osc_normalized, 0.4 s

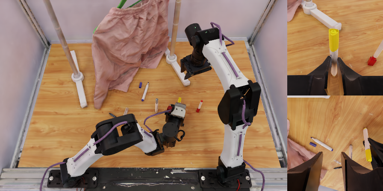R 399 -166 178, 19 -2 -98, -92 -35 -17, 34. L 296 -136 76, 95 -30 1, -30 -95 0, 12. Camera -171 -9 979, 50 3 -86, 0 -100 -3

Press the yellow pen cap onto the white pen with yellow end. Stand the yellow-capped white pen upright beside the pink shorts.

[-0.001, 0.004, 0.003, 0.000, 0.004, 0.001, 0.22, -0.004, -0.006, -0.002, 0.000, 0.000, 0.000, 1.00]
